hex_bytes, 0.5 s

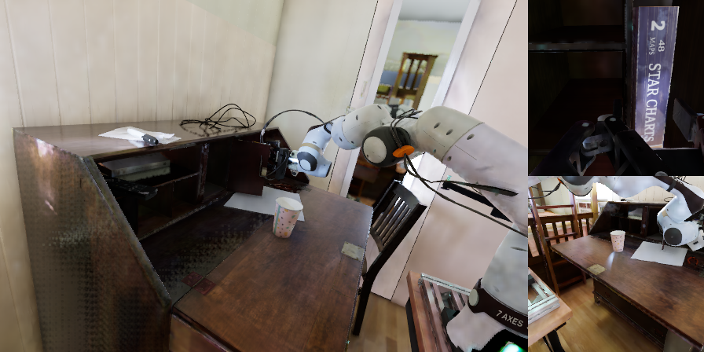R 28 292 1197, -87 4 50, -3 -100 3, 52. Camera 434, 5 33 94, 99 -16 0

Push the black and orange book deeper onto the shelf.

7EF7EE6A1800800800690
